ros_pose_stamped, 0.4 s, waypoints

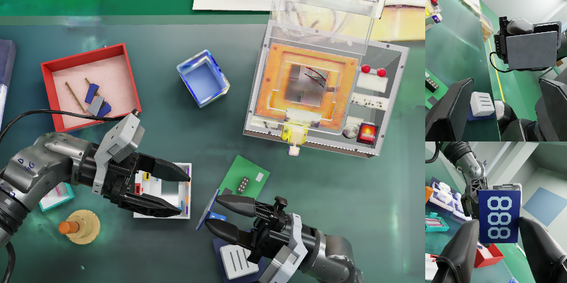R 181 -30 181, 33 91 26, 67 -42 61, 36. L 207 21 158, -29 -95 -7, -71 17 68, 58. Camera 169 -15 859, 15 -2 -99, -1 -100 1
right_pose: {position: {x: 0.1812, y: -0.0299, z: 0.1805}, orientation: {x: -0.352, y: -0.497, z: -0.765, w: 0.208}}
right_gripper: {position: 0.0357}
left_pose: {position: {x: 0.2072, y: 0.0212, z: 0.1578}, orientation: {x: 0.621, y: -0.388, z: 0.175, w: 0.658}}
left_gripper: {position: 0.0585}

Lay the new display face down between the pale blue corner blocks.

right_pose: {position: {x: 0.1812, y: -0.0300, z: 0.1803}, orientation: {x: -0.352, y: -0.498, z: -0.765, w: 0.208}}
right_gripper: {position: 0.0323}
left_pose: {position: {x: 0.1972, y: 0.0141, z: 0.1811}, orientation: {x: 0.598, y: -0.308, z: 0.135, w: 0.728}}
left_gripper: {position: 0.0598}
